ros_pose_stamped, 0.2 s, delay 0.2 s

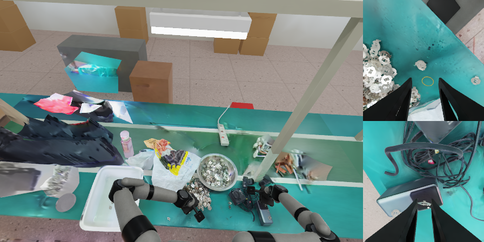R 371 -418 91, -1 0 -100, 98 -22 -1, 20. L 306 11 59, -1 0 -100, -66 75 1, 40. Camera -82 54 1170, 70 3 -71, 7 -100 3
right_pose: {position: {x: 0.3711, y: -0.4180, z: 0.0911}, orientation: {x: -0.780, y: -0.626, z: 0.004, w: 0.003}}
right_gripper: {position: 0.0199}
left_pose: {position: {x: 0.3056, y: 0.0107, z: 0.0587}, orientation: {x: 0.355, y: -0.935, z: -0.002, w: 0.002}}
left_gripper: {position: 0.0396}

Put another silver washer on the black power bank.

right_pose: {position: {x: 0.3738, y: -0.4218, z: 0.0860}, orientation: {x: -0.781, y: -0.625, z: 0.002, w: -0.003}}
right_gripper: {position: 0.0085}
left_pose: {position: {x: 0.3073, y: 0.0052, z: 0.0502}, orientation: {x: 0.350, y: -0.937, z: 0.004, w: 0.000}}
left_gripper: {position: 0.0411}
